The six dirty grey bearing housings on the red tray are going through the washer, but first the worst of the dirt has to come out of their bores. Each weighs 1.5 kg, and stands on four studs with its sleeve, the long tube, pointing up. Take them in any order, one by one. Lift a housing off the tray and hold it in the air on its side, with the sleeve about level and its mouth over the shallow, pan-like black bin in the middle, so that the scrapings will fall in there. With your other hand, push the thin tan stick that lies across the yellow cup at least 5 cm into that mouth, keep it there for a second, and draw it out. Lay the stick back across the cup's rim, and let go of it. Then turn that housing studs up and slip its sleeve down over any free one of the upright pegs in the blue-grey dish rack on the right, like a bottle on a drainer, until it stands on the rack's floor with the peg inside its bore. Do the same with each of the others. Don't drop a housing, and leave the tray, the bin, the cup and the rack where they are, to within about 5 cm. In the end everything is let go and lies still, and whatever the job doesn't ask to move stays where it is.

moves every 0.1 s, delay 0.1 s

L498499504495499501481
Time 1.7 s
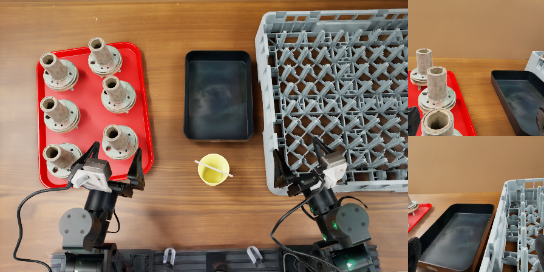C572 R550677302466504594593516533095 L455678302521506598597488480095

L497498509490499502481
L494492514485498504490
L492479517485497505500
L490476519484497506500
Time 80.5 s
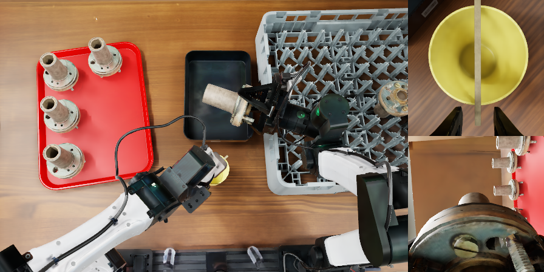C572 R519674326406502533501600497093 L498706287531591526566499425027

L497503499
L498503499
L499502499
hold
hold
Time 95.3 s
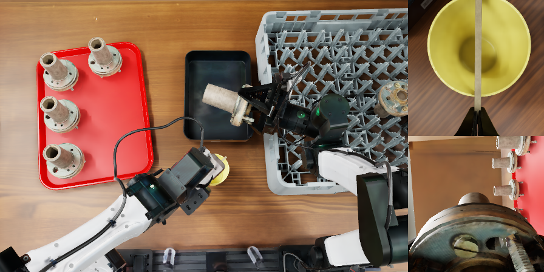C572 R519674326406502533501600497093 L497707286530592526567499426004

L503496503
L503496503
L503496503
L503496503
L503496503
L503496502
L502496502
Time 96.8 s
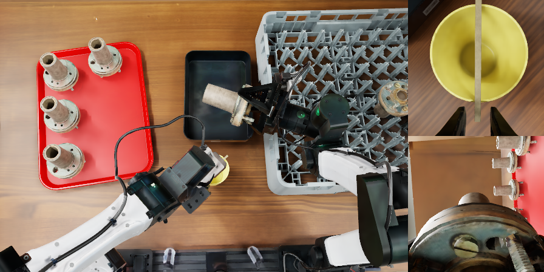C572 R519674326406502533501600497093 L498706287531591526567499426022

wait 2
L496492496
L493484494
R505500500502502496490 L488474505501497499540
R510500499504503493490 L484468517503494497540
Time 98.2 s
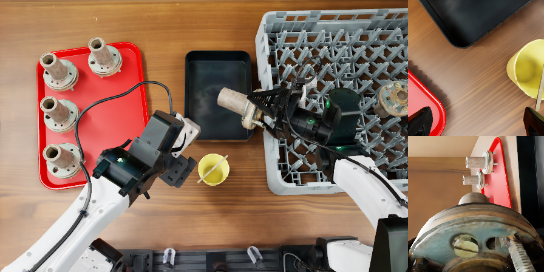C572 R528679326414524545525597495093 L484691301524591534580501440075

R505480495515493492490 L485494523500495499500
R504477496516492492490 L485496522500495499500
R504477495514491492490 L482496526499494499500
R506476494513491490490 L477494534499492499500
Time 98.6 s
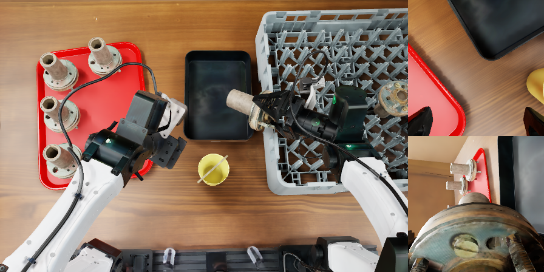C572 R533680325420535549539592498093 L478688311522590538586501448075

R502475495513490494490 L484496524499495499500
R501474496514489494490 L484498523500495499500
R502474495512489494490 L481498526500494499500
R503475494511488492490 L475498533500491499500
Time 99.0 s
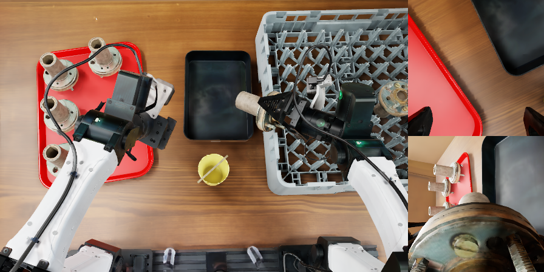C572 R538681325427546550553585501093 L472686320518590540590501456076

R499474495511488496490 L482500524499494499500
R499473497512488496490 L482501524500494499500
R500473496511488496490 L479500528500493499500
R502474495509488494490 L473501534500491499500
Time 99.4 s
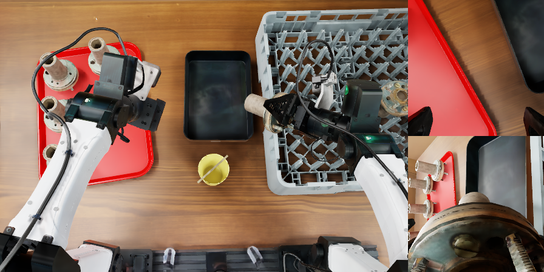C572 R542681324433556550566575504093 L466685329515590542594501465076

R498475496509488498490 L480502525500494499500
R498475498509488498490 L480503524500493499500
R500476497508488497490 L478502529501492499500
R502477496507488495490 L472503535501490499500
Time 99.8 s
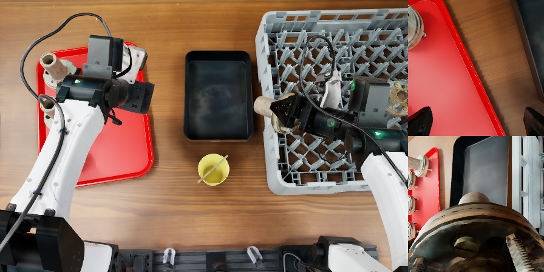C572 R547680323440564549575565507093 L459684338511589543596501473076

R498478498507489499490 L478505525500492499500
R499479499507489498490 L478505526500492499500
R500481497505488497490 L476503530501490499500
R503482497504488495490 L470503536501488499500
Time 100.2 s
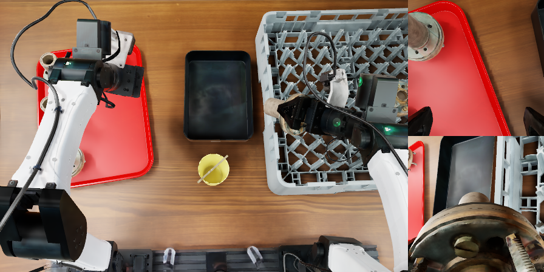C572 R552679322448571548583554510093 L453684347508589545598501480076

R498483500504489499490 L476506524500490499500
R502486501504489498490 L475506524500490499500
R505489499501489498490 L473506527500489499500
R510492498500488495490 L467506534500487499500
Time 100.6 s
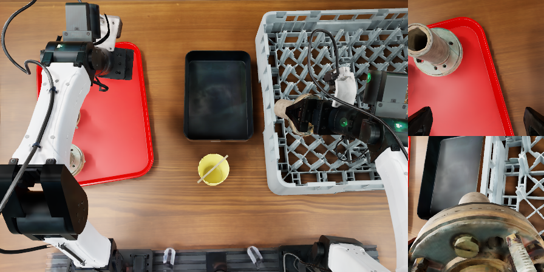C572 R557677321455576547589543515093 L447684357505588548599500489076

R504494502500490499490 L473509522498490500500
R507496503500489497490 L473509522498490500500
R511498501497488496490 L472507525499489500500
R513499499497488495490 L470506529500488500500
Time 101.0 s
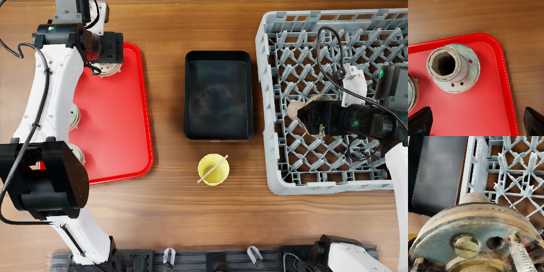C572 R563676319463582544593532519093 L440684366501588548600500498076

R521500501497488492490 L471510523499489500500
R527501500496487490490 L475510518498490499500
R518502500496488494490 L481509511498493499500
R522505500496487493490 L486508506499495500500
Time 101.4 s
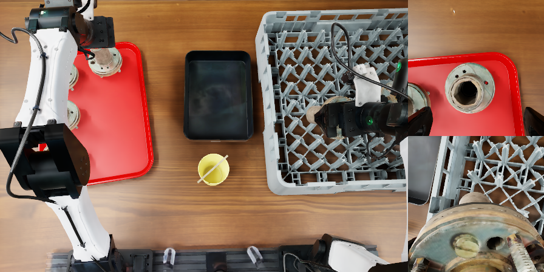C572 R573675318474588539595518524093 L434684374498587549600499507076

R525506498493486493490 L489509501499497500500
R521506497493487495490 L491509500498497500500
R526508498493487493490 L491509500498497500500
R529508497492486492490 L491508500498497500500
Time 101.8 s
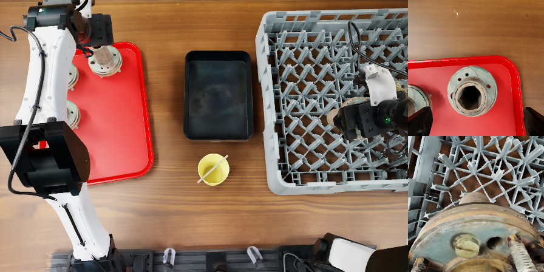C572 R584675317483593534595506532093 L433684375497587549600499508076

R525509496492487494490 L492508500
R529510496491486493490 L494506500
R532511494489486493490 L498503500
R529511494489486494490
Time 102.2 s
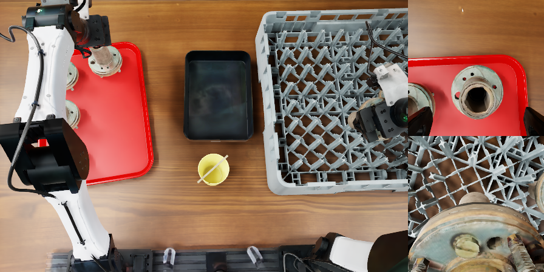C572 R595675316492596528591495540093 L431686375496588547599499510076

R533512493488486493490
R535513491487485493490
R532513491487486494490
R531514491487487495490
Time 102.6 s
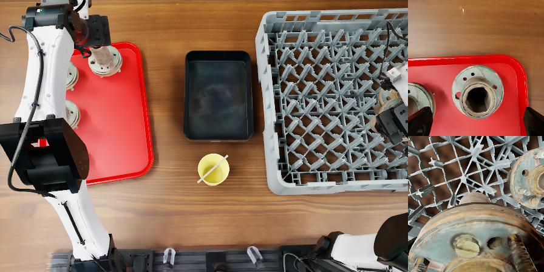C572 R607676316501598522586488550093 L431686375496588547599499511076

R526513490487487496490
R522513490488488498490
R518513490489490499490
R514512490489492500490
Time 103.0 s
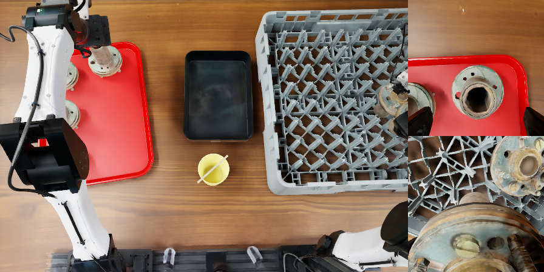C572 R616676315507598517579485559093 L431686375496588547599499511076

R510512491489493501490
R508512491490494501490
R507512491490495501490
R508512490490496501490
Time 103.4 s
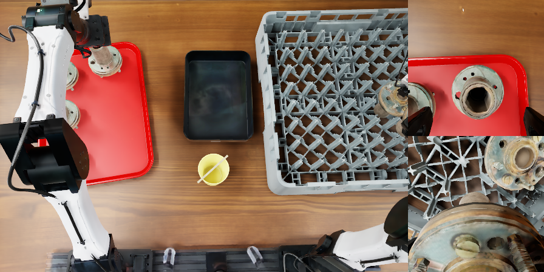C572 R619677315508599515575484564093 L431686375496588547599499511076

R509512491490496501490
R510512490490496501490
R507512490490497502490
R504512490491498503490
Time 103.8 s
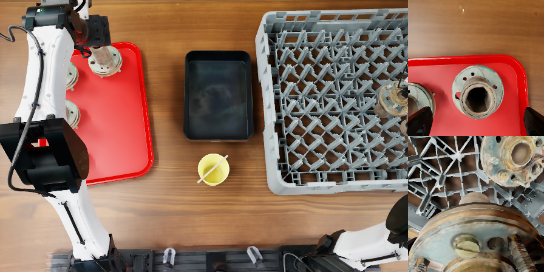C572 R622677315510599514573483566093 L431686375496588547599499511076

R501512490491499503490
R500512491491499503490
R500512491492499503490
R500512491492499503490
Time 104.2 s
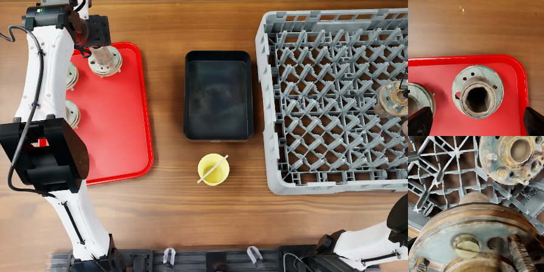C572 R623677315510599513572484567093 L431686375496588547599499511076

R500510492493499503490
R500507494495500502490
R501502497
hold
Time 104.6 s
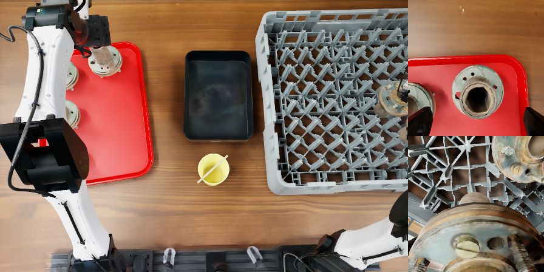C572 R623680313507600506572490569093 L431686375496588547599499511076

hold
R499500498
R499501498
R499501499
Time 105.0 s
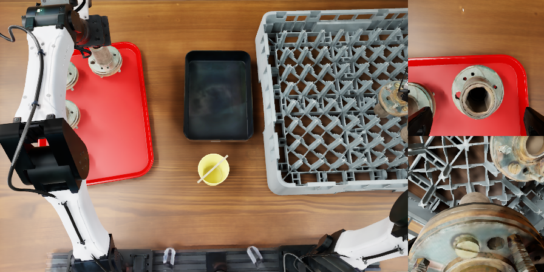C572 R623680313508600507572490568093 L431686375496588547599499511076

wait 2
R501505501499500501490 L500510501
R502510502498499501490 L500520503
R502514502497499502490 L500535503
R502516502496499503490 L500550499497500500500
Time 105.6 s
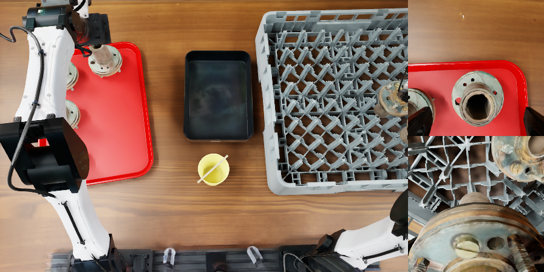C572 R623681313507600505572492569093 L430687377495586550599499511076

R502513502497500502490 L501549497496500500500
R502513502497500502490 L500549496495500500500
R502513502497500502490 L500548498497500500500
R501511502 L500540497
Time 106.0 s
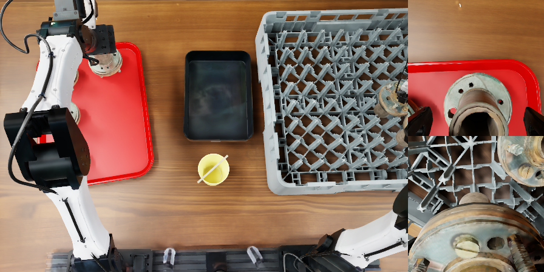C572 R623685313504600501572497569093 L430700379495586550599499511076

R501513501498500502490 L500538494496500500500
R501514501498500502490 L500534495497500500500
R500521500497500502490 L500524495
R499528498497500502490 L500519493497500500500
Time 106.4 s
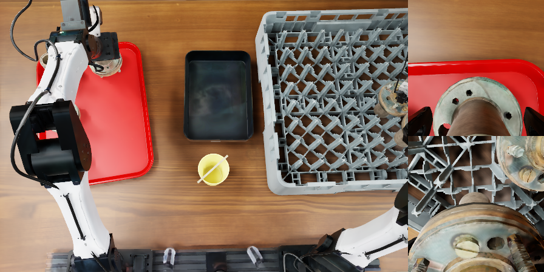C572 R624688314503600500572498569093 L430709380495587550599499511076

R497533496498500502490 L500513493
R495535493497500502490 L500510494
R495532492497500502490 L500510494
R495526492497500502490 L500510494
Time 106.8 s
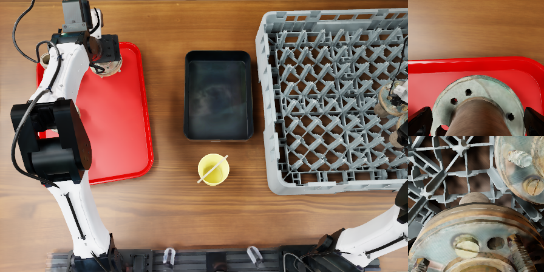C572 R625695315503600501572497569093 L430711379496587549599499511076

R495521491497500502490 L500508495
R495519491497500502490 L500504497
R495520491497500502490
R494520491497500502490
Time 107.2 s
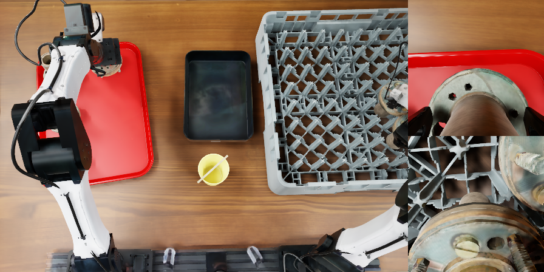C572 R625699315503600501572497569093 L430713378495588547599499511076

R494520491497500502490
R494520491497500502490
R494518491497500502490
R494516491496500502490
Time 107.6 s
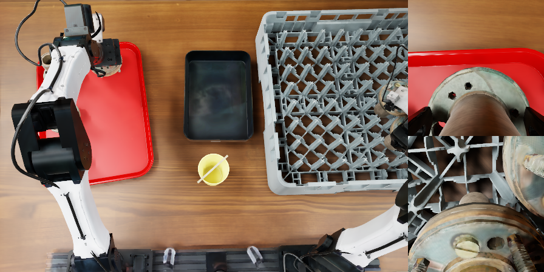C572 R625702315503600502572496569093 L430713378495588547599499511076

R495513491496500502490
R495513491496500502490
R495513491497500502490
R494512491497500502490
R494510491497500502490
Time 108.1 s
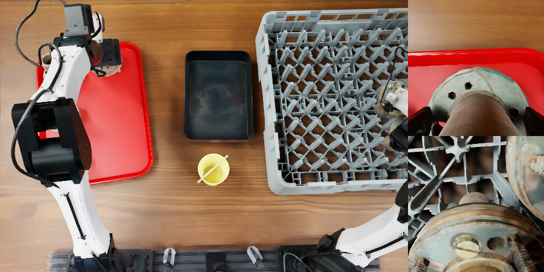C572 R625703315503600501572497569093 L430713378495588547599499511076

R495506493497500502490
R495506493497500502490
R495506494498500502490
R496506494
R496506495498500502490
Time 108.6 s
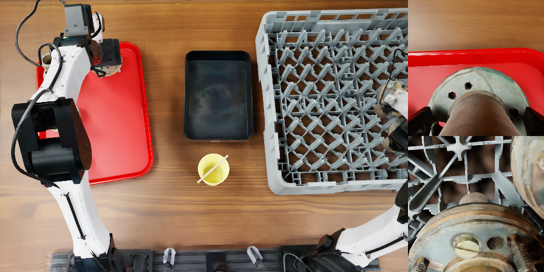C572 R625704315504600501572496570093 L430713378495588547599499511076

R496505495498500502490
R496505496498501502490
R496505496498501502490
R497504497498501502490
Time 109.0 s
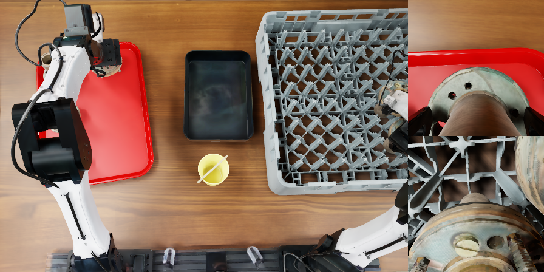C572 R625704314505600501571496570092 L430713378495588547599499511076

R497504497498501502490
R497504497
R497504498
R497504498
R497504498
R498504498
R498504498
R498503498
R498503498
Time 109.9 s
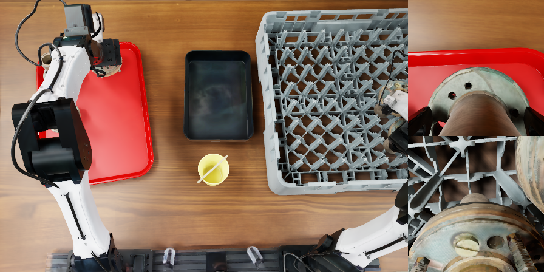C572 R625704314505600501572496570093 L430713378495588547599499511076

R498503499
R498503499
R498503499
R498503499
R498503499
R499503499
R499503499
R499503499
R499503499
R499503500
R499503500499500501514 L500499500500500500460
R499502500 L500499500500500500460
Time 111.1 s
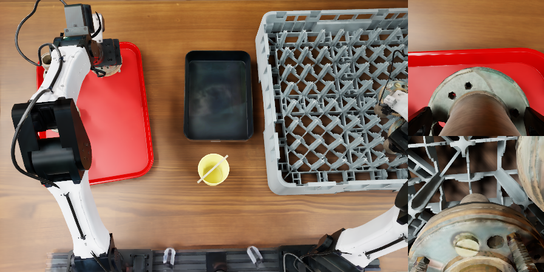C572 R625704314505600500572496569093 L430713378495588547599499511066

R499502500 L500499501500500500460
R502498503 L499499501500500500460
R502496504502499498500 L499499501500500500460
R502496504502499498500 L499499501500500500460
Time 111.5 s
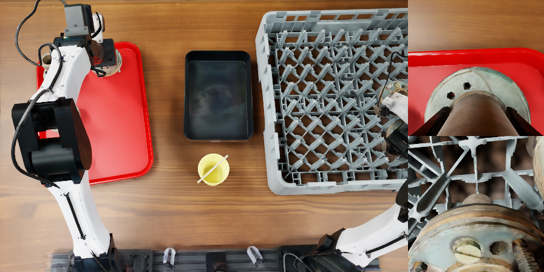C572 R624705313502600498573500569095 L431713378496588547599499510046

R502487504504499497500 L499489501501500500490
R503477504506499496500 L499479501502500500490
R503457504508499494500 L501461500505500500490
R503437505510499493500 L502443501508500501490
R500425506512500492500 L511434497509501494490
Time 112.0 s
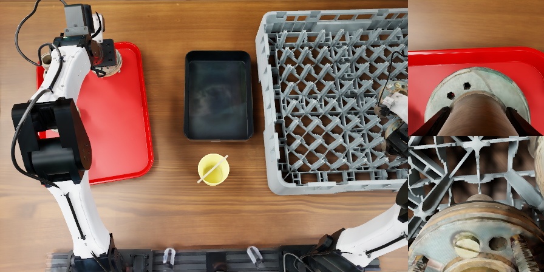C572 R623704312500600497573502568095 L431713377496589546599499510046

R498419510515502491500 L519426497511501488490
R500500500500500500500 L500500500500500500490
R500500500500500500500 L500500500500500500490
R499511500 L499497502
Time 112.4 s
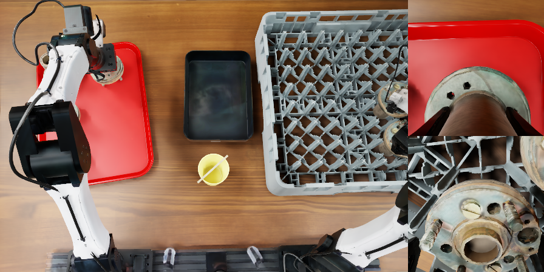C572 R623699310499600495575504566096 L432713371498592539599497511046

R498504502 L500496503
R498499503 L500496503
R498499503 L500496503
R498499503 L500496503
R498499503 L500496503
R498499503 L500496503
R498499502 L500496503
R499499502 L500496503
R501496504503499499500 L500489503503500500490
